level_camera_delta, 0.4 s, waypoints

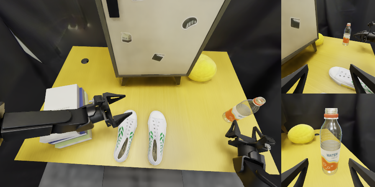R 439 518 142, 35 7 93, 93 0 -36, 76. L -54 448 205, 92 8 38, 38 -2 -92, 77. Base. Camera 651, 1 87 50, 100 -1 0

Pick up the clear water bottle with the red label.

R498504497500501501501 L503497503501500499499 B500500500
